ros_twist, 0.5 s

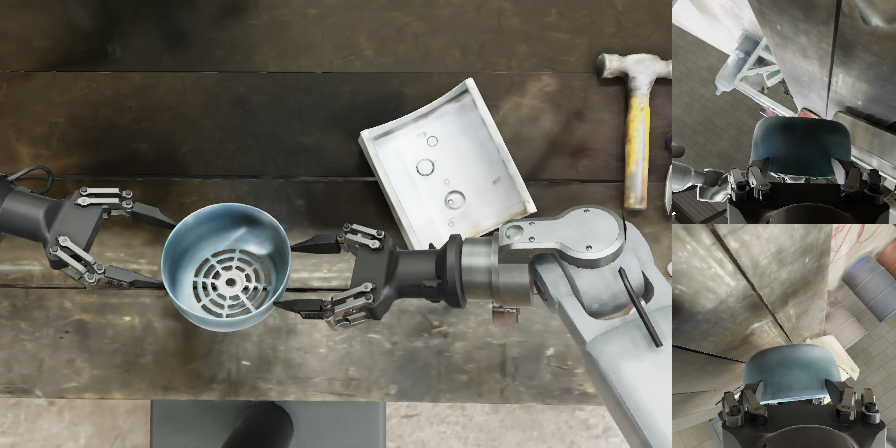R 386 -138 157, -3 94 -33, -82 16 54, 72. L 409 -2 159, -27 -94 -19, 83 -13 -54, 72. Camera 415 -213 804, 4 4 -100, 0 -100 -4

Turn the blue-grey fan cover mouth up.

right_twist: {linear: {x: 0.000, y: 0.001, z: -0.098}, angular: {x: -0.53, y: -0.62, z: 0.16}}
right_gripper: {position: 0.071}
left_twist: {linear: {x: 0.000, y: -0.001, z: -0.098}, angular: {x: 0.48, y: -0.79, z: -0.24}}
left_gripper: {position: 0.071}
